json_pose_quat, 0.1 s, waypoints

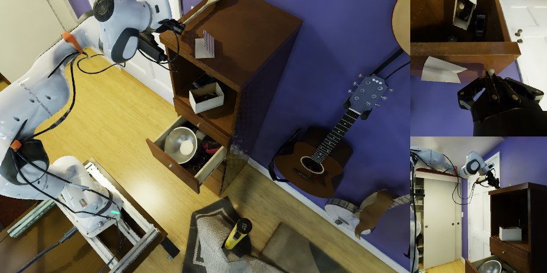R 629 62 628, 76 5 -65, -6 100 0, 10. Camera 116 -532 1284, 33 31 -89, 68 -73 0
{"arm": {"position": [0.629, 0.062, 0.628], "rotation": [0.419, -0.028, 0.907, 0.013], "gripper": 0.010}}

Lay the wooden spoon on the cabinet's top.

{"arm": {"position": [0.622, 0.062, 0.619], "rotation": [0.420, -0.027, 0.907, 0.010], "gripper": 0.000}}
